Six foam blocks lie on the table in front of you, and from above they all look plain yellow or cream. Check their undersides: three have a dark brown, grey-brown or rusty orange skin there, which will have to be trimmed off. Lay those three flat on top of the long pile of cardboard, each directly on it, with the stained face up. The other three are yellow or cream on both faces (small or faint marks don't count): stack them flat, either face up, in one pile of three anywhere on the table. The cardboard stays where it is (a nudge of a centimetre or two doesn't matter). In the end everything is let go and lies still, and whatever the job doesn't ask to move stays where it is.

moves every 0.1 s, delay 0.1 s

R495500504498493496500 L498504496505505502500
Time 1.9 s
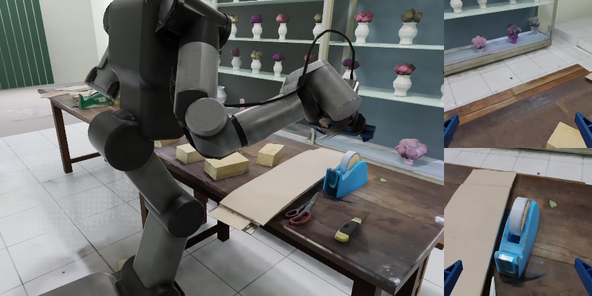C521 R581572463542558569585502447101e490547402 L466539630595524521523498403101e381551562

R489500508496487492500 L496508492511510503500
R483501511494480488500 L494511489515514505500
R479501514492475486500e502489490 L492513488518517506500e484484506
R479501514492475485500e505486487 L492514487520518506500e480480507
R479502514491475485500 L490519486519518507500
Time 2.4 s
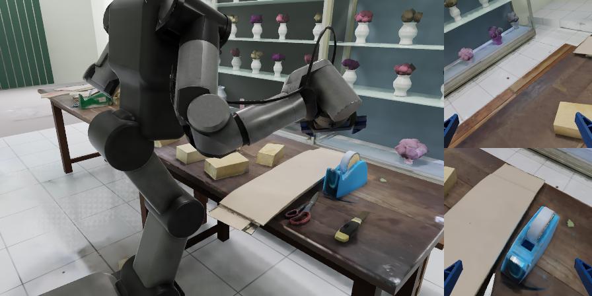C521 R574572469530558576595479478101e491545401 L463544625596528506499526403101e378548564

R478502514491474485500 L491518485518518507500
R478500515492474485500 L492515485519518507500e489483509
R478500516492474485500e512482489 L493515485520519507500e485479508
R478500516492474485500e514478486 L490518485519518507500
R477503513491474485500 L490517485519519507500
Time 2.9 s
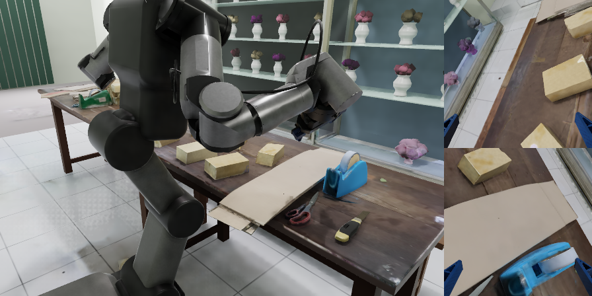C521 R563572476512564576584452527101e496539396 L458553617590541487464556426101e373540568

R478502514492474485500 L491517486519518507500e489482506
R478501515492473484500e519480493 L492516486520518507500e486478504
R479500515491473484500e522475492 L490518484519518508500
R477502514491474485500 L490517485519519508500
R478501514491474484500 L491517485520519507500e489482500
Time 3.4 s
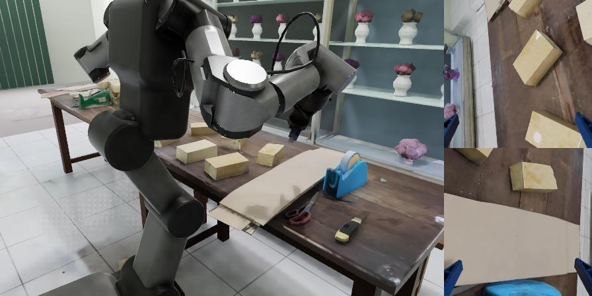C521 R552573483497574567544441567101e505529393 L454561610578559477437571468101e368533570

R479500515492473484500e526477500 L491516486520518507500e486478498
R479500515492473484500e530472501 L489518484519518508500
R478501513491473484500 L490518485520519508500
R478500514491473484500 L491517485520519507500e488480494
R479500515492473483500 L491516485520519507500e485475492
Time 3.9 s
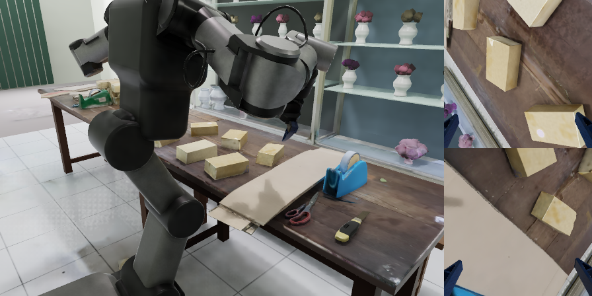C521 R541573490491585552490448585101e518519395 L450570603561576479426565519101e364527568

R480500515492473483500e536474519 L488518484520518508500
R483499513493477486500e532476520 L491514487517515506500
R487499510494481489500 L493511489513512504500e491481494
R493499506497490494500 L497506494506507502500e494482499
R498498504500497498500e505496504 L496504496501502502500
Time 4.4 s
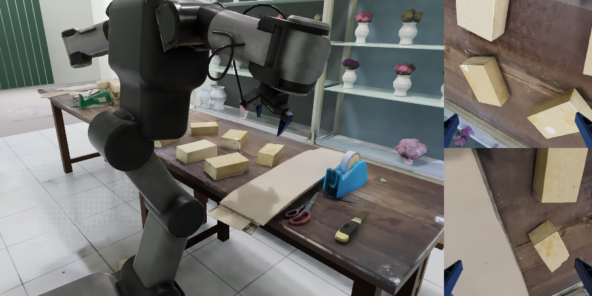C521 R532573496494592538447465578101e532511403 L446576598549586489431547555101e359518564

hold
hold
hold
hold
L514505501500498504500
L529510501501496507500
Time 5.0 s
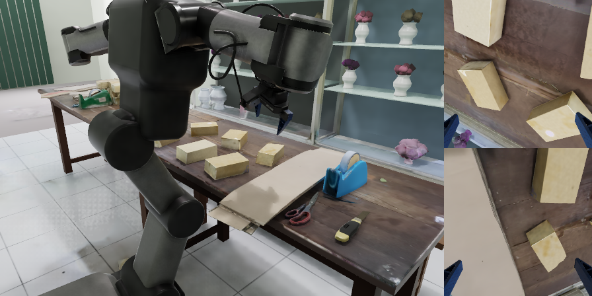C521 R532573497495592538446466577101e533510404 L446577597547587489430545555101e360516567

L546514500503497509500
L556517500503496511500
L560518500504497511500
L559517502504497511500
L561518503504495512500e591532539
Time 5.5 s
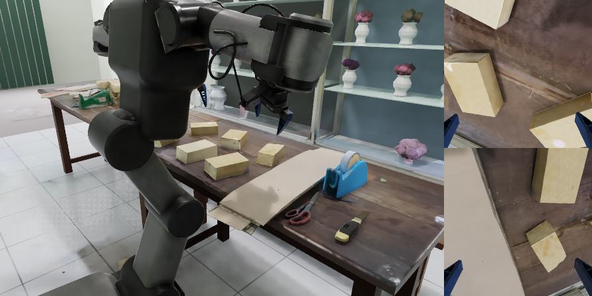C521 R532573497495592538446466577101e533510404 L469586598532595496417529547101e383513594

L569518502504495513500e602538526
L573517501505495513500e608532513
L572516500504495512500e604513502
L559517500503496510500
L548518503503496510500
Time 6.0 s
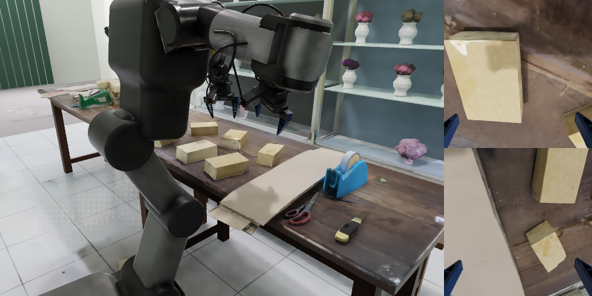C521 R532573497495592538446466577101e533510404 L500597599510599504408507538101e427525603

L527519500502497506500
L511517499
L501511501e504495501
L499504500e501492503
L500499503
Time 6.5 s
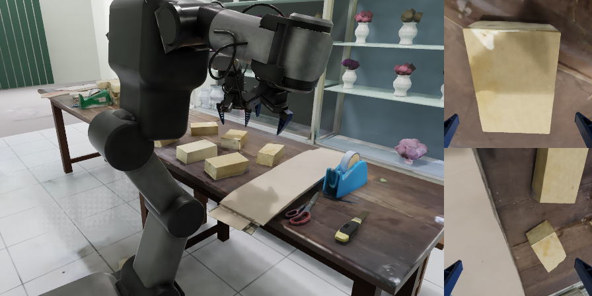C521 R532573497495592538446466577101e533510404 L510605599503600506406500535101e444526599

hold
hold
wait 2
L501506500
L502512501
L502519501
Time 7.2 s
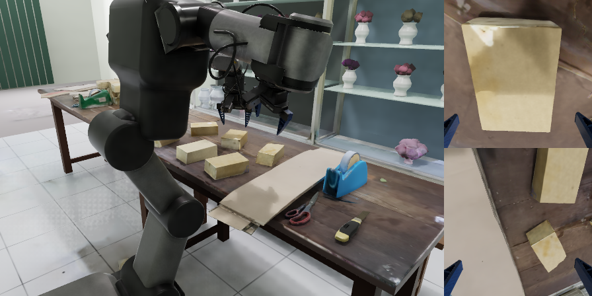C521 R532573497495592538446466577101e533510404 L510606600503600506406500535101e445525599

L502524501e508499497
L501524501e508497498
L500520504
L500520502
L500522501
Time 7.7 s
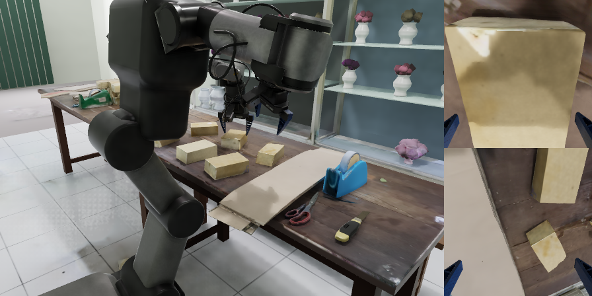C521 R532573497495592538446466577101e533510404 L512616600503600506406500535101e448526597

L499519501
L499515500
L499508500e503498500
L498504500e502495501
L499500502500500500460
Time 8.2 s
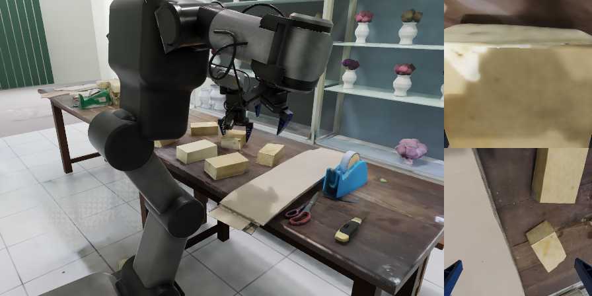C521 R532573497495592538446466577101e533510404 L511624600503600506406500535101e449529595

L500501501500500500460
L500501501500500500460
L500500501500500500460
L500500501500500500460
L500500501500500500460
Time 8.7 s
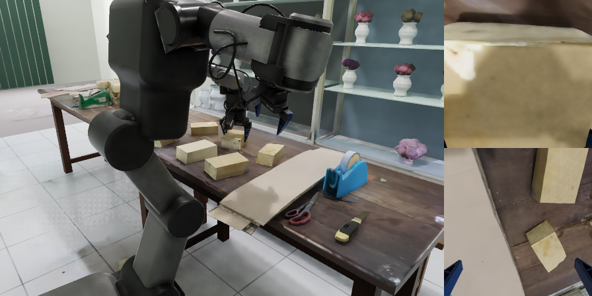C521 R532573497495592538446466577101e532511403 L511624600503600506406500535085e449528596

R496499507507501504500 L500484501500500500508
R493498514514501508500 L500468501
R491500517520503513500 L503451493496502494500
R489499522524504517500 L504444485492504488500
R489500522525505519500 L503455479487506482500
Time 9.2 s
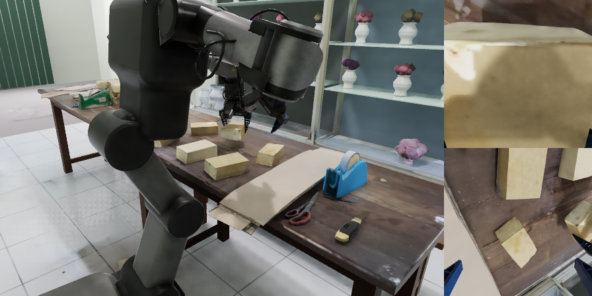C521 R528571504483579559452442565101e525516399 L512609598508600502407507537086e444522600

R489499524526505518500 L503469472483508478500
R489499524526505518500 L500476469482508477500
R488498525527504519500 L501475469482508477500
R489498525526504519500 L499476470482508478500
R489498525526504519500 L500476470481508477500
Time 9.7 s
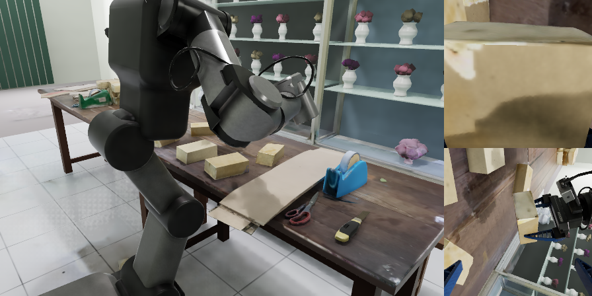C521 R522569517469534589479407529101e506539401 L514593583544584468427554541086e420519606

R491498522522503515500 L500476470481507477500
R492499518518503512500 L500477471481506478500
R496499510509502507500e484517519 L501477471481507478500
R499501504502501503500 L502476470480508477500
L502474470480507477500
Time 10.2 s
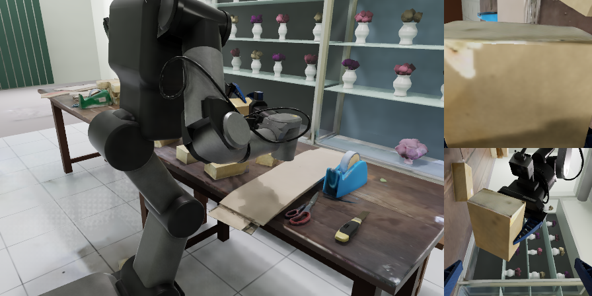C521 R518568526469500595500400500101e494555413 L515579566564543437465590526086e407532599

L502474471480507477500
L502478476483507481500
L503483481486505485500
L502490491493502492500e509516486
L501496498
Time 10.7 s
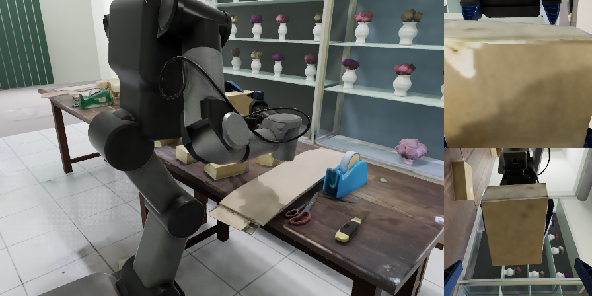C521 R518568526469500595500400500101e493555413 L516569553563501422499600501086e410549586

L500498501
hold
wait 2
L498507507507500504500
L497515513513500509500
L496522522520500513500
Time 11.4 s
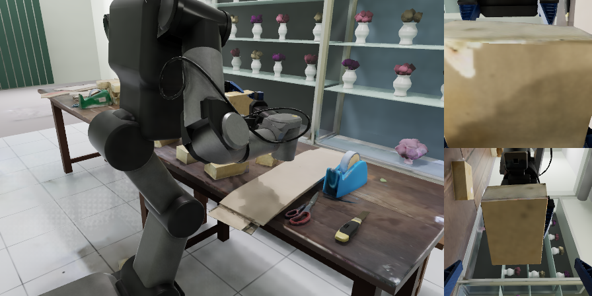C521 R518568526469500595500400500101e493555414 L516571555563507423495600506086e410548587

L495527525524501516500
L494528528526501517500
L494527527526501517500
L495527527526501517500e512473518
L495527528525501517500e517478514
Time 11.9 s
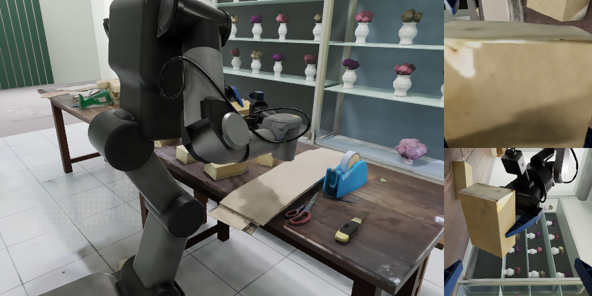C521 R518568526469500595500400500101e493555414 L513585569553557437466582546086e411532599

L495526528525501517500
L495526528526501517500
L495526527526502516500
L495526527525502517500
L496529526525501517500
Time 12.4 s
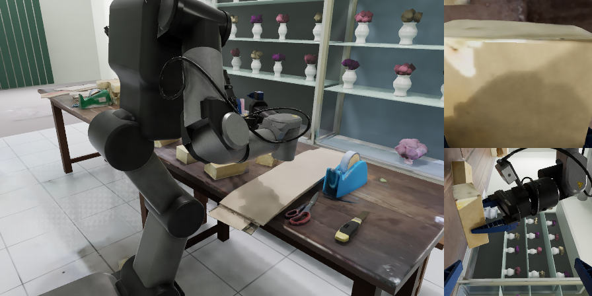C521 R518568526469500595500400500101e493555414 L509601584528592472446539575086e424524604

L497531527525501517500
L498534518518501512500
L500534511511501507500
L498530505505500504500
L500523501
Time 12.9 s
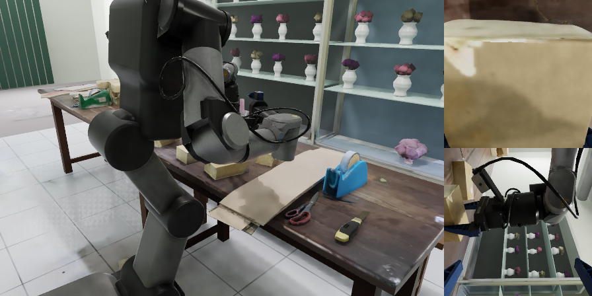C521 R518568526469500595500400500101e493555414 L507617594506600503442501582086e440528600

L500516501
L499511500e503499500
L500505500e502496501
hold
hold
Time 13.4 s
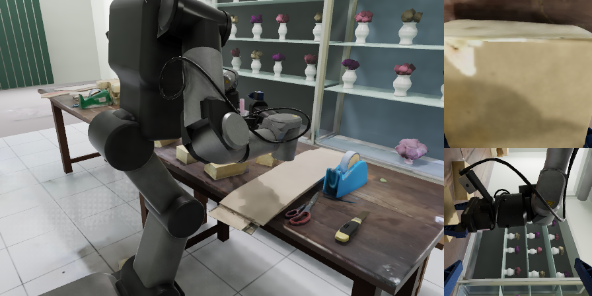C521 R518568526469500595500400500101e493555414 L507623594506600504442500582086e442530598

hold
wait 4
L499500501500500500515
L499500501500500500515
L500499501500500500509
hold
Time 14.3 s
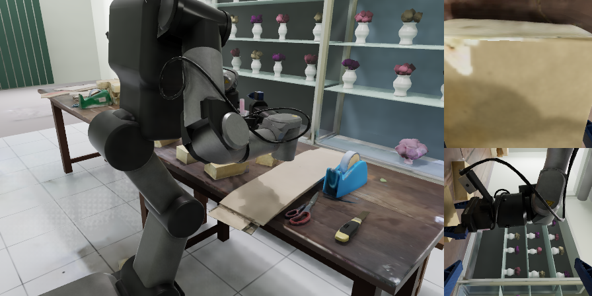C521 R518568526469500595500400500101e493555414 L507623594506600504442500582099e441529598

L500483500
L500468500
L491455502500499499500
L479452502500498499500e477465519
L459469504500495499500e463467518
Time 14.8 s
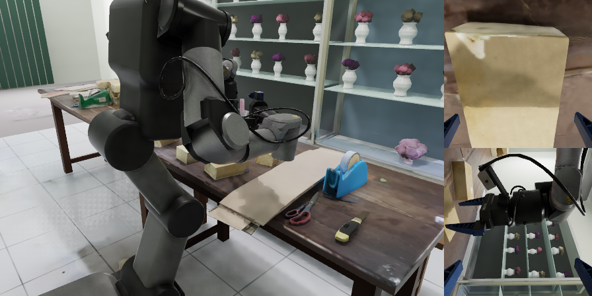C521 R518568526469500595500400500101e493555414 L503610594505600503441500581100e436523602

L444487505501494500500
L433497504500493502500
L435497504500493501500
L436496504500493500500
L436496503500493500500
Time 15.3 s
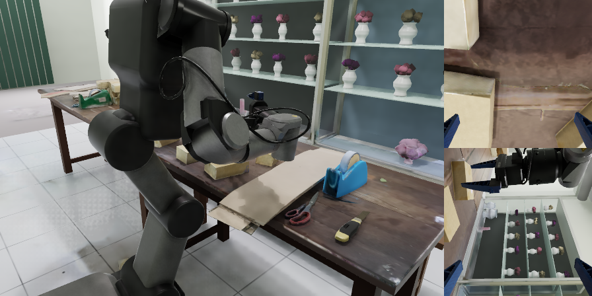C521 R518568526469500595500400500101e493555414 L475603596505600504432500573100e413507607

L435496504500492501500
L435496504500492501500
L433497504500493501500
L433497503500493501500
L437500503500493502500
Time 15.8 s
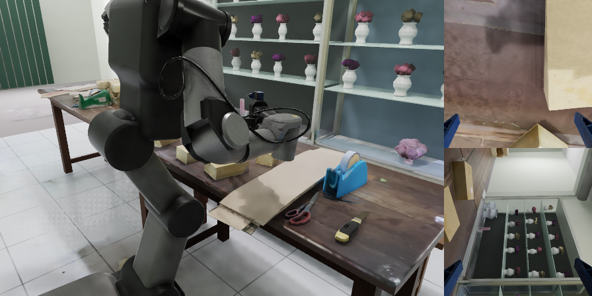C521 R518568526469500595500400500101e493555414 L443601598506600505422502563100e392487602

L441503503500493502500
L464510501500496501500
L483516499
L497512498
L499504498
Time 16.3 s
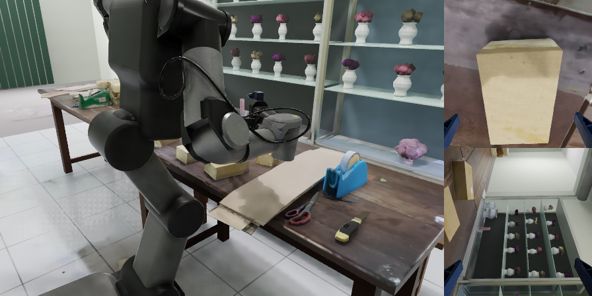C521 R518568526469500595500400500101e493555414 L424605599504600506418500557100e388478597

hold
hold
L501506501
L501512502
L500518503500501500500
L500522503
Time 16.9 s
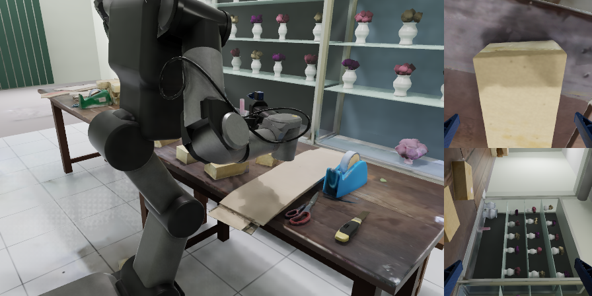C521 R518568526469500595500400500101e493555414 L425609600505600506418500557100e388482598

L500522502
L500520501
L500520501
L500520500
L499517500
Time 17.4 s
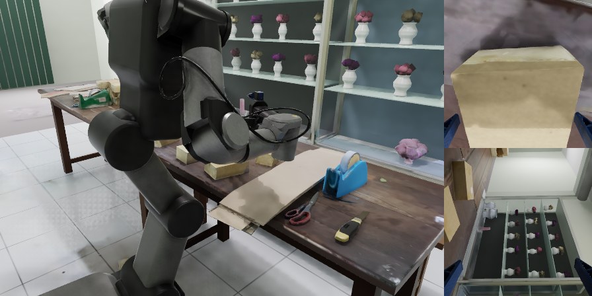C521 R518568526469500595500400500101e493555414 L425619601505600506418501558100e389492601

L499513500
L500507500500501500492
L500503500500501500492
L500502500500500500460
L500502500500500500460
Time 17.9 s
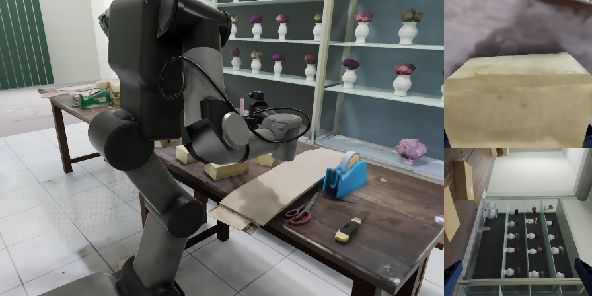C521 R518568526469500595500400500101e493555414 L425624601505600506419500558086e389496601

L500501500500500500460
L500500500500500500460
L500500500500500500460
L500501500500500500460
L500484500500500500508
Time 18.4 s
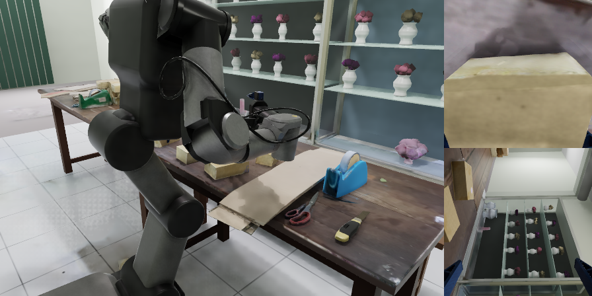C521 R518568526469500595500400500101e493555414 L425624601505600506419500558078e389495601

L500466500
L514455494495501498500
L529453486490502497500
L548468479485502494500
L560484472481502492500
